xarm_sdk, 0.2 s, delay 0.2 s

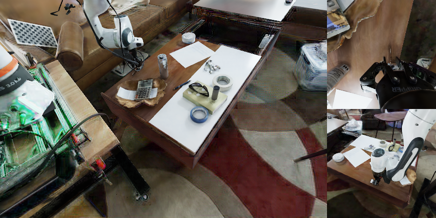R 524 285 35, 0 -1 -100, -29 96 -1, 39. Camera 159 -586 726, 32 53 -79, 77 -62 -10
arm.set_servo_cartesian([524.0, 284.9, 35.1, -179.4, -0.3, -163.3])
arm.set_gripper_position(381)

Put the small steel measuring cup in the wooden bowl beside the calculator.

arm.set_servo_cartesian([525.8, 286.1, 25.1, -179.6, -0.2, -163.7])
arm.set_gripper_position(379)
